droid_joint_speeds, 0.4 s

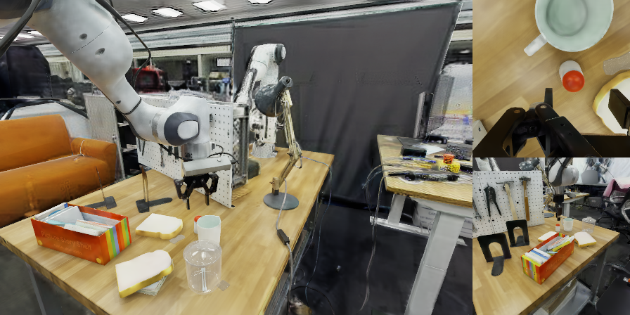R joints 2 42 -4 -96 5 138 -61, 678 -23 105, 0 0 -100, -82 58 0, 60. Camera 141 -463 486, 83 46 -30, 49 -87 1

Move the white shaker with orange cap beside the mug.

[-0.01, 0.18, 0.01, 0.06, 0.01, 0.12, -0.01, 0.31]
